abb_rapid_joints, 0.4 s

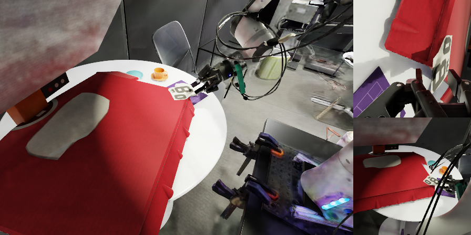R joints -34 26 -3 -127 79 117 -59, 523 -163 110, 57 65 -50, 34 37 86, 37. Camera 327 446 526, 29 -67 -69, -87 -48 10
MoveAbsJ [-34.5,26.3,-3.4,-127.1,79.3,116.7,-58.8], vmax, fine, tool0;
g_MoveTo 37.4;

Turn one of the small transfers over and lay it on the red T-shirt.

MoveAbsJ [-32.5,26.7,-3.1,-126.8,81.3,117.8,-59.0], vmax, fine, tool0;
